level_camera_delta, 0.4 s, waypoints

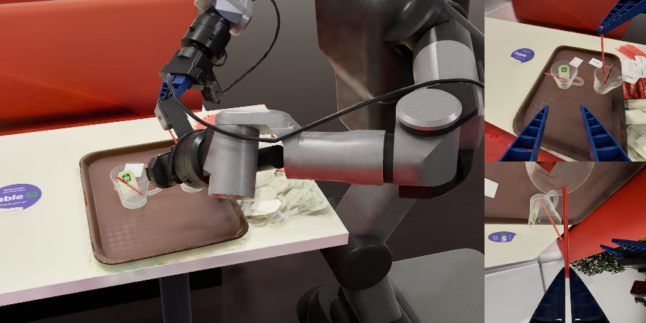R -166 532 1041, -46 54 -70, 72 -24 -65, 5. L -141 570 868, -49 53 69, 81 -1 58, 47. Camera 739, 0 53 85, 100 0 0

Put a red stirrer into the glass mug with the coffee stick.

R505557502500500499495 L500500500500500500501
